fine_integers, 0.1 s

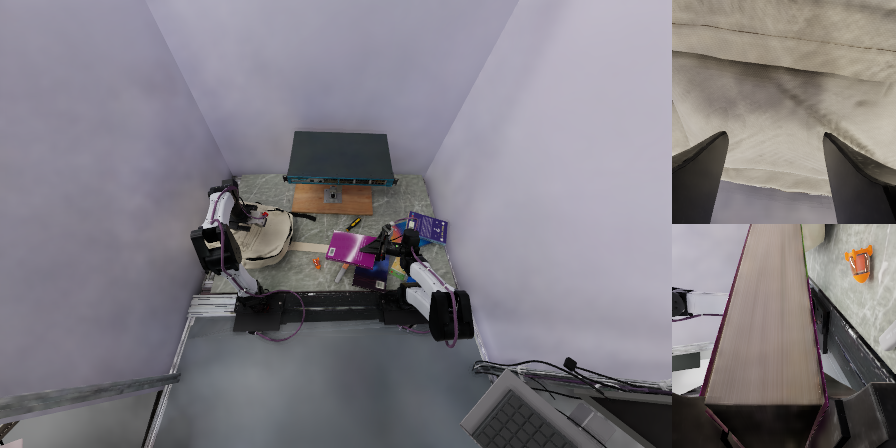R 176 -129 164, 30 94 -17, -6 -16 -99, 28. L 335 420 131, 10 0 -100, -98 15 -10, 70. Camera -180 12 975, 51 -3 -86, -2 -100 3
17563,-12891,16410,-17251,2787,-2202,2834,33494,41981,13137,-20035,23209,-981,6960

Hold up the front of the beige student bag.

17561,-12891,16406,-17251,2787,-2202,0,33019,42161,8800,-19910,23893,-741,6994
